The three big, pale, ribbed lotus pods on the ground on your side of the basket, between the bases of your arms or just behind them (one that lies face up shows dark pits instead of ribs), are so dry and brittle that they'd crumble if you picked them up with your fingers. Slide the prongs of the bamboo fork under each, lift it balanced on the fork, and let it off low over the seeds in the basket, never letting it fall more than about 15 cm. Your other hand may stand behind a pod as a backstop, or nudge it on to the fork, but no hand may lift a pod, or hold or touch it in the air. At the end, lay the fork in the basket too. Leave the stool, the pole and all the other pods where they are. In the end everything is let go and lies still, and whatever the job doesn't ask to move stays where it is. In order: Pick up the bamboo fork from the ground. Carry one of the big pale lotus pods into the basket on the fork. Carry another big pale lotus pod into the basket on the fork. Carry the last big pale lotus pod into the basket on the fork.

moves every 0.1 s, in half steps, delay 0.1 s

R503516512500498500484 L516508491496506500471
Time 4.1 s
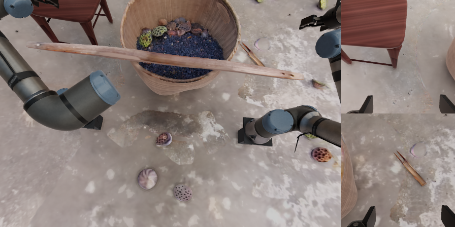C571 R654655406503588547600502491087 L366653432503588548600501492087

R507530522500494500484 L531516480492510500471
R512562543500488500484 L560530461486522503471
R517586561500484500490 L585542443480530503490
R525622585500476500500 L620558419474544505487
R532650602500472500500 L647572400470556508500
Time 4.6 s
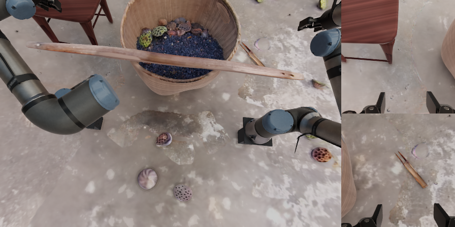C571 R656661410501588547600502495071 L372656428506590543599501484058

R536670616500468500500 L664582385470566510500
R539684624500466500500 L673588374470572510500
R541690626502464500500 L673592366475576511500
R541694628502464500500 L673596360479578511500
R541696626502462500500 L666602357483578511500
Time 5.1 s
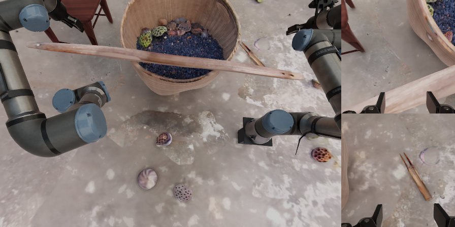C571 R660685428493588547599502511071 L397668412513596526588501452058

R541696626502462500500 L660608353487578511500
R541698626502464500500 L650616350490578509500
R541700626502464500500 L642624350492578508500
R541700624502466500500 L632636349496578506500
R539702620504466500500 L624644349496578506500
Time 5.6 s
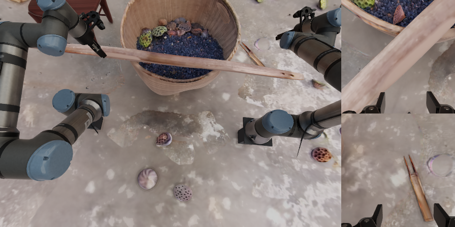C571 R666715447484588546595501530071 L421685390516598513561500421058

R538708610506470500500 L616654351498578504500
R536712602508472502500 L610662352498578502500
R533718592510476503500 L602668356498578502500
R531720582512478505500 L598674358500578502500
R528712571512482505500 L594678361500580502500
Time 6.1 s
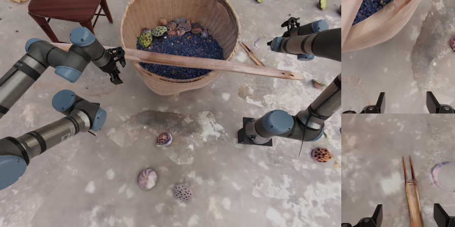C571 R672746464477586545589500545071 L439708368518598505525500403058

R525704561512486507500 L591680363500580502500
R521688547510488505500 L589682365500580500500
R518674537508490506500 L587682367500580500500
R514656527506492504500 L585682371500582500500
R509640522506494504500 L583682373500582500500
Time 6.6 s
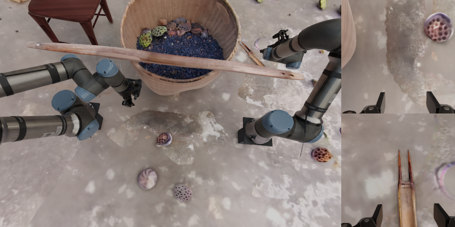C571 R676777474470582548586500552071 L455738347517598497479500402058

R507624516504496502500 L574668384500574500500
R505612512 L566654394500568500500
R504590506 L553626415500556500500
R502574504 L542604432500546500500
R502550502 L530570454500530500500
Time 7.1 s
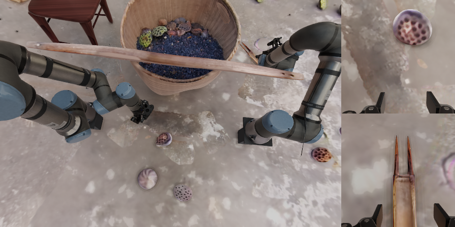C571 R676793476469581549585500553071 L465759333515598491448500415058

R500532500 L518542471500520500500
R500518500 L511522485500510500500
R500510500 L506510492
R500504500 L504504498
hold
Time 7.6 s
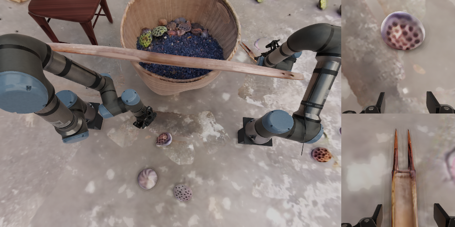C571 R677798476469581549585500553071 L467766328514598490439500421058

hold
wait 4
R498512502
R494524504
R494536504
R494544504
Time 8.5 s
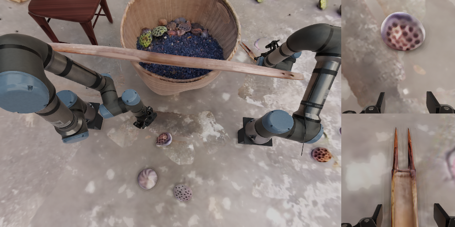C571 R676799476469581549585500553071 L468766328514598489439500421058

R494542502
R496536502
R496526500
R498516500
R498508500
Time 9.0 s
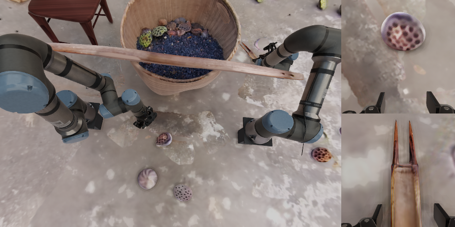C571 R676805476469581549585500553071 L468766328514598490439500421058

R498504500
hold
hold
hold
R500500502500500500460
R500502500500500500460
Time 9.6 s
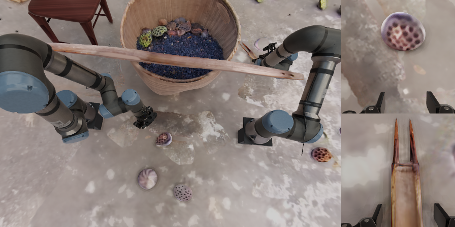C571 R676806476469581549585500553071 L468766328514598490439500421058

R500500500500500502460
hold
R500500500500500502460
R500500500500500500460
R502500500500500500460
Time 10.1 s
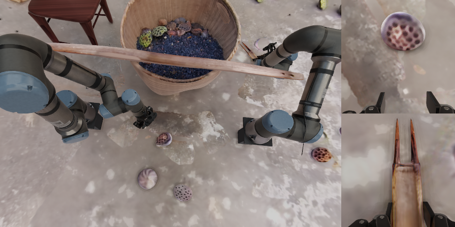C571 R675806476468581549585501553044 L468766328514598489439500421058

R502500500500500500460
hold
R500468498 L498522504502502504500
R498438498 L496542508504504508500
R490378493 L493582516511506513500
R483324489 L491614523515508519500
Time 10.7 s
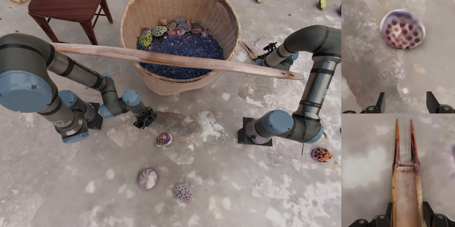C571 R676803476468581549585501553044 L467768328512599490439500421058

R473288481 L491638527519510521500
R465266474502500498490 L490652529519512523500
R456258466 L491650525517510519500
R450254461 L493646520513508515500
R441256453500500496490 L502632506509504510500
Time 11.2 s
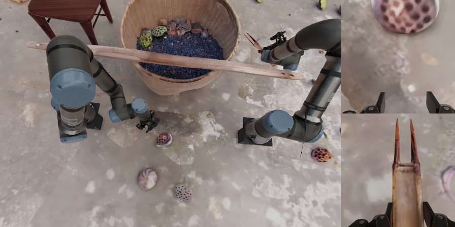C571 R672773473468581549585500553044 L466788332502600498435500424058

R435258447 L512618493504502504500
R424262438 L529588476498502498500
R418266432 L542562464494500492500
R408272425500500496490 L553538453491500490500
R399278417 L561522447489500487500
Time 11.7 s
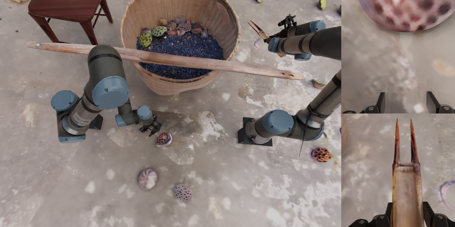C571 R662736466470582549585499553044 L468804331500600500434500425058

R389288408500500496490 L565514444489500487500
R378298401500500494490 L565508442487500487500
R366312391 L557506449489500489500
R357326384498500494490 L550504455489500489500
R347342374496498494490 L536502470494500492500
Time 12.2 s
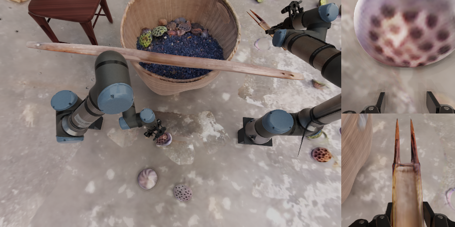C571 R645705452472583549585498553044 L477806323506600494434500425058

R340358367496498494490 L523502481496500494500
R332374357496498494490 L513500489
R328388351496498494490 L508500496
R325404347496498494490 L506500498
R323416343498498494490
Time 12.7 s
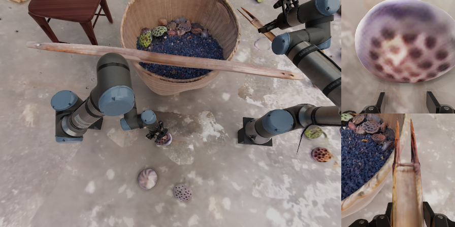C571 R617682430474585546584496554044 L480807320509599492434500425058

R325432339498498494490
R325442337498498494490
R329454335498498494490
R331462333498498494490
R334472329498496494490
